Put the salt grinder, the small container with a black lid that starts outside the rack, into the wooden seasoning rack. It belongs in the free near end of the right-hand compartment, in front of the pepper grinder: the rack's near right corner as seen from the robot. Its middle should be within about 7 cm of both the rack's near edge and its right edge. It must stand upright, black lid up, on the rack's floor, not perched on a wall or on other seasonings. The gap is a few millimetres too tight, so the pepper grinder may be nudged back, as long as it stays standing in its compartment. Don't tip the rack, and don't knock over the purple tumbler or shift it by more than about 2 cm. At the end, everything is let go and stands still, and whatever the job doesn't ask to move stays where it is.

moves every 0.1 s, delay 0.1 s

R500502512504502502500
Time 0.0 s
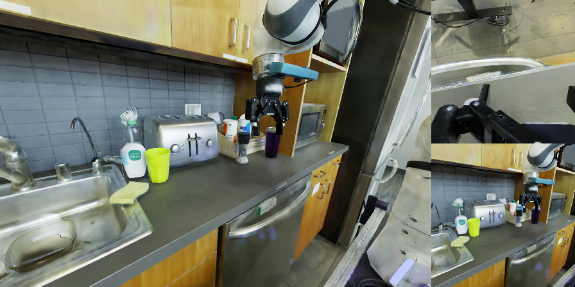C517 R540529370506597477411494454086e624432311

R500503524508503503500
R501506550516506506500
R503510569522509508500
R505512581527512509500
R506513586529513510500
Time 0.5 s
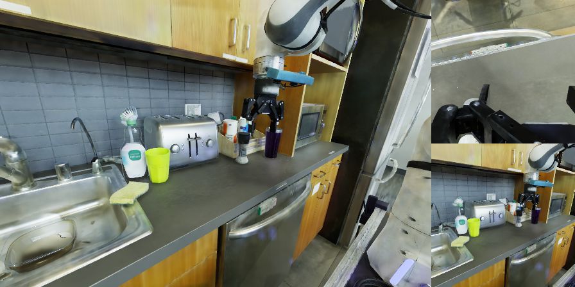C517 R538530385498600493409495459086e623432311

R506513586530513509500
R505513584530513508500
R504513580529513506500
R502513578528512505500
R500513567524510504500
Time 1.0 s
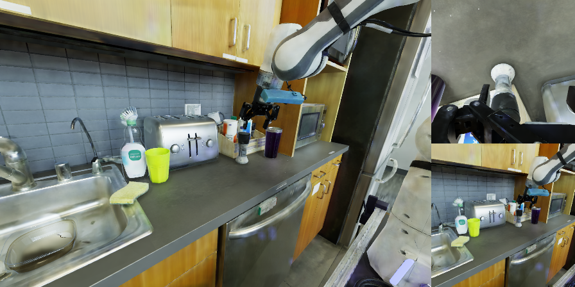C517 R540533419489594533404499473086e618431313

R499512557520509504500
R498510542515507504500
R497506532511505503500
R496501525508504502500
R496499521506503502500
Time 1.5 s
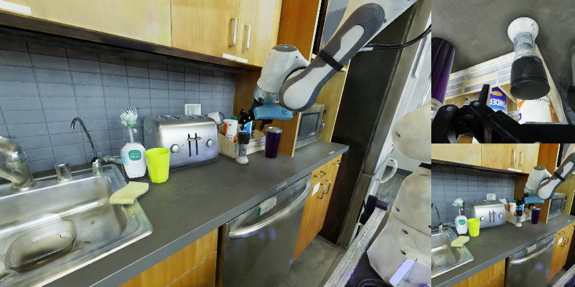C517 R541538437491583555402501482086e607431321

R496497514504502502500
R496498509502501502500
R496498506
R497498504
R497498504
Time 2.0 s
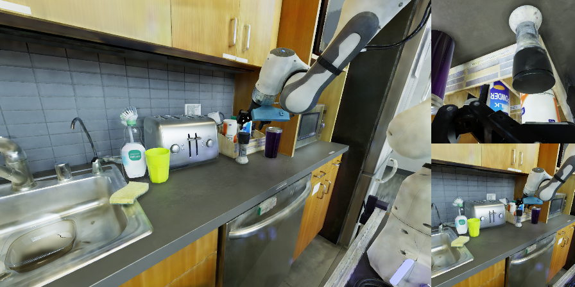C517 R541538441491581558401500485086e605431324

R498498503
R498498503
R499499502
hold
hold
